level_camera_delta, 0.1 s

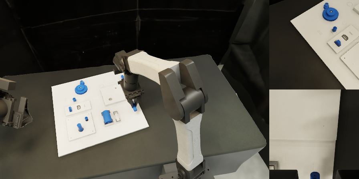R -2 659 454, -4 99 9, 93 1 37, 12. L -410 570 337, 19 74 64, 95 1 -30, 74. Camera 716, 0 77 64, 100 0 0

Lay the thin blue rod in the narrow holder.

R458470474487502496488 L500500500
